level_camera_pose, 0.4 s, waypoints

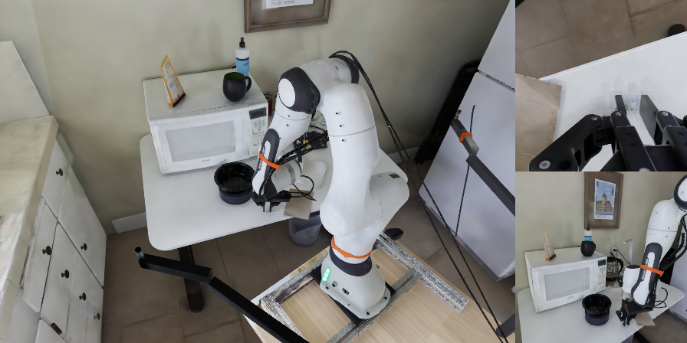R 40 1036 896, -1 100 -1, -100 -1 -1, 23. Camera 1059, 0 68 74, 100 0 0
R510759474499600499400499499023

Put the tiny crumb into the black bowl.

R509762476499600501400499499023
